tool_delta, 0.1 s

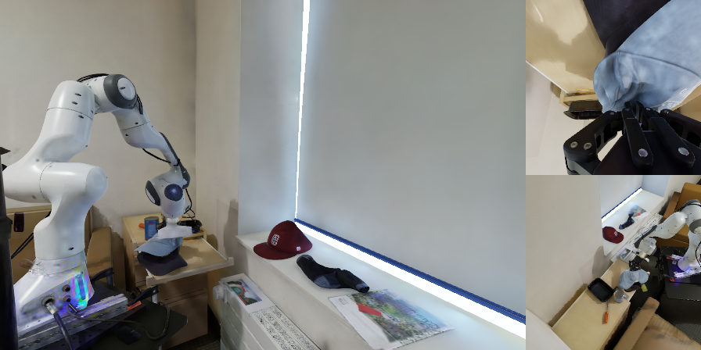R -422 443 1240, -27 71 66, -93 0 -37, 12. Camera 539, 0 12 99, 100 -3 0

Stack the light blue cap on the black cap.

R500500500500500500540
